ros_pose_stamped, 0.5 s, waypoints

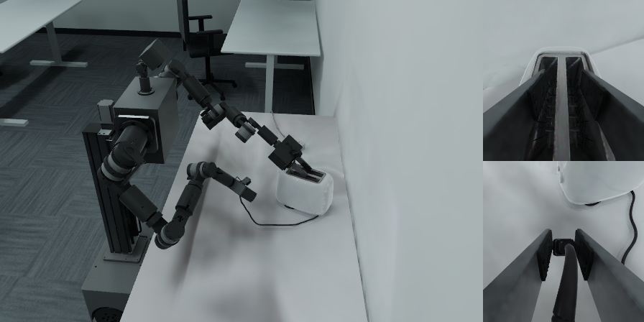R 433 -112 95, 46 49 -74, 73 -68 0, 24. L 661 -32 179, 77 -34 -54, -41 -91 -1, 37. Camera 543 -1561 1262, -8 82 -56, 99 10 0
right_pose: {position: {x: 0.4330, y: -0.1120, z: 0.0948}, orientation: {x: -0.857, y: -0.371, z: -0.329, w: 0.141}}
right_gripper: {position: 0.0245}
left_pose: {position: {x: 0.6615, y: -0.0319, z: 0.1788}, orientation: {x: 0.857, y: -0.184, z: 0.471, w: 0.097}}
left_gripper: {position: 0.0367}

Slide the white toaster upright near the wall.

right_pose: {position: {x: 0.4344, y: -0.1140, z: 0.0941}, orientation: {x: -0.857, y: -0.371, z: -0.329, w: 0.141}}
right_gripper: {position: 0.0000}
left_pose: {position: {x: 0.6623, y: -0.0320, z: 0.2150}, orientation: {x: 0.857, y: -0.183, z: 0.472, w: 0.099}}
left_gripper: {position: 0.0362}
